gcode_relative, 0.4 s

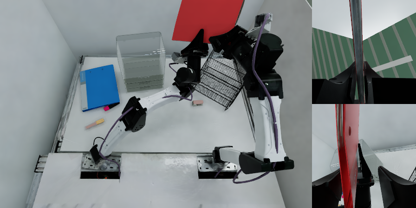R 348 -213 518, 95 31 -5, 24 -82 -52, 56. L 412 -161 498, 86 0 52, -30 81 50, 8. Camera -166 17 965, 48 0 -88, 0 -100 0

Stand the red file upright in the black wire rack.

T1 G91 G1 X5.8 Y1.8 Z-0.5 A0.0 B0.0 C0.0 S54.9
T2 G91 G1 X0.0 Y0.0 Z0.0 A0.0 B0.0 C0.0 S0.0
